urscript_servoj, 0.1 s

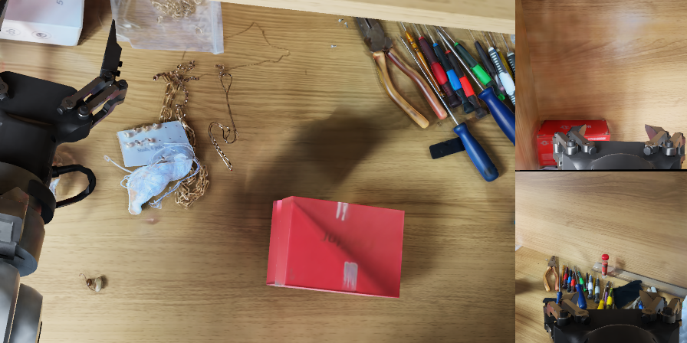R joints 84 -73 -85 117 4 -28 -78, 305 -456 221, 77 29 -57, 39 -92 5, 89. L joints 99 -73 -35 -130 -12 18 2, 412 215 209, 95 -16 -27, -16 -99 0, 89. Camera 136 210 859, 21 -25 -94, 1 -97 26
servoj([1.4676, -1.2741, -1.4824, 2.0424, 0.0749, -0.4952, -1.3699]) # right
rq_move(0) # right
servoj([1.7278, -1.2817, -0.6120, -2.2660, -0.2127, 0.3091, 0.0423]) # left
rq_move(0) # left

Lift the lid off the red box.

servoj([1.4570, -1.2838, -1.4937, 2.0462, 0.0734, -0.4471, -1.3796]) # right
rq_move(11) # right
servoj([1.7441, -1.2459, -0.6121, -2.2698, -0.2044, 0.3080, 0.0766]) # left
